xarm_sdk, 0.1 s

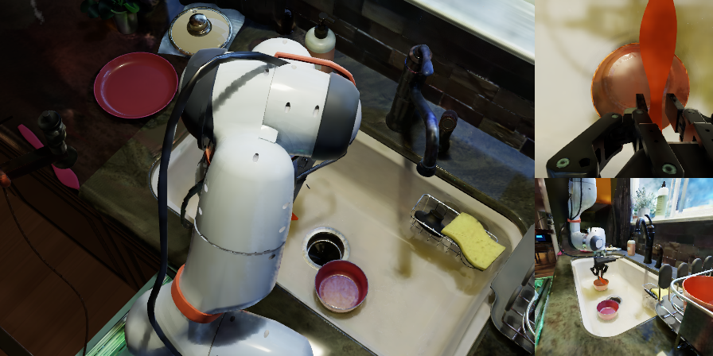R 361 259 -127, -1 6 -100, -97 -24 0, 25. Camera -112 -182 1098, 38 32 -87, 65 -76 0
arm.set_servo_cartesian([360.8, 259.4, -127.5, -179.9, 3.2, -76.3])
arm.set_gripper_position(244)

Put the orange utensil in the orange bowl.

arm.set_servo_cartesian([366.1, 265.8, -154.1, -179.6, 3.3, -76.5])
arm.set_gripper_position(0)
